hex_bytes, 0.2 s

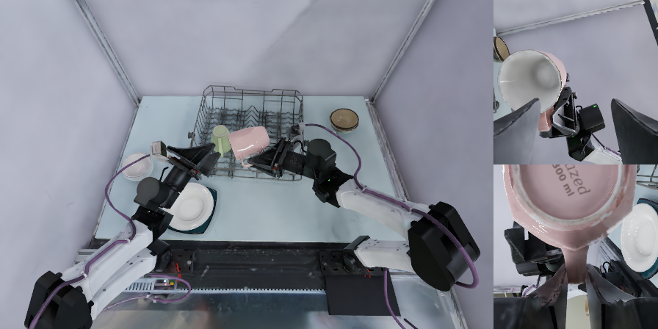R 6 598 366, -89 11 44, 17 98 9, 15. L -109 553 372, 53 -24 81, -5 -97 -25, 69. Camera 855, -2 86 51, 100 2 0

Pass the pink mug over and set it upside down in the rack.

8788A18176C9832721FFF9067BA76392E8D57E529A
